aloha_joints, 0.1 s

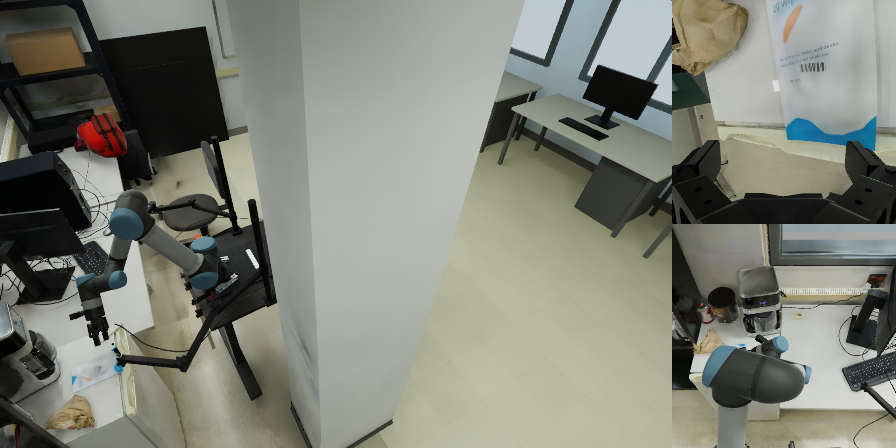R joints -199 -62 122 -142 -48 -8, 540 135 251, 12 67 -73, -19 -71 -68, 85. Camera 105 1412 1740, -38 -64 -67, -86 52 0
[-3.468, -1.076, 2.132, -2.486, -0.833, -0.138, 1.00]

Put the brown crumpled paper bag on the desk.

[-3.351, -1.027, 2.044, -2.532, -0.942, 0.077, 1.00]
